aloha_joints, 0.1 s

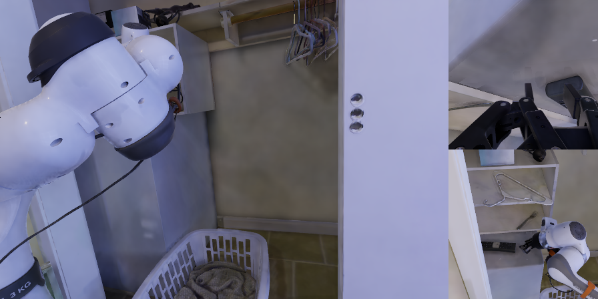R joints 116 -75 -64 -125 -59 122 -4, 488 310 844, 21 65 -73, -95 31 0, 39. Camera 63 -589 835, 69 69 -20, 69 -72 -10
[2.019, -1.306, -1.117, -2.190, -1.032, 2.125, -0.077, 0.44]

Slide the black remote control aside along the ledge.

[2.032, -1.308, -1.150, -2.221, -1.081, 2.188, -0.036, 0.09]
